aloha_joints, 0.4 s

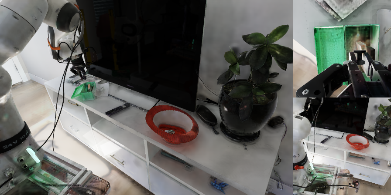R joints -5 55 36 -94 -51 144 -153, 621 335 135, 14 7 -99, 51 -86 1, 18. Camera -173 -640 685, 72 44 -54, 48 -88 -8
[-0.081, 0.966, 0.634, -1.648, -0.888, 2.511, -2.666, 0.20]

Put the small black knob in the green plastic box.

[-0.065, 1.022, 0.622, -1.556, -0.877, 2.494, -2.631, 0.00]
